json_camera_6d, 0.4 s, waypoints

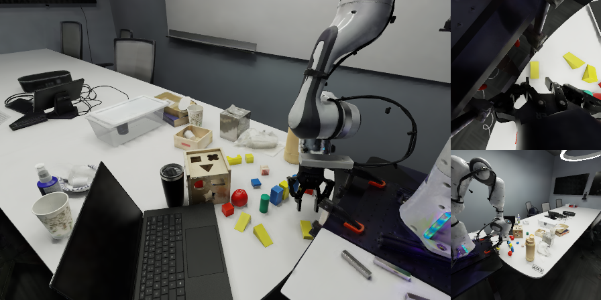R 251 178 752, -6 99 13, -100 -6 5, 48. Camera 609, 2 -84 -54
{"arm": {"position": [0.251, 0.178, 0.752], "rotation": [-0.055, 0.123, -0.991, -0.997, -0.063, 0.047], "gripper": 0.048}}

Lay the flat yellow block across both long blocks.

{"arm": {"position": [0.249, 0.222, 0.757], "rotation": [-0.057, 0.124, -0.991, -0.997, -0.055, 0.050], "gripper": 0.048}}
